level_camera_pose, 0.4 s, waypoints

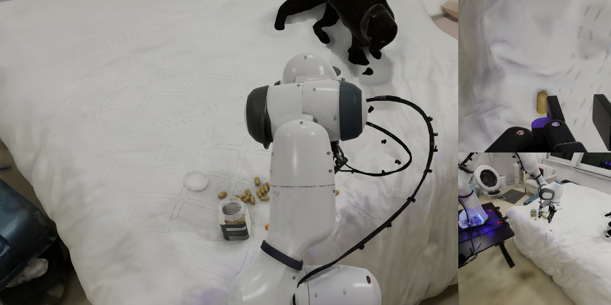R 252 1338 1372, 7 100 2, -75 4 67, 27. Camera 1454, 0 68 74, 100 0 0
R563834593507600502425504567027

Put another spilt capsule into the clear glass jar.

R578845602499600500433500574027
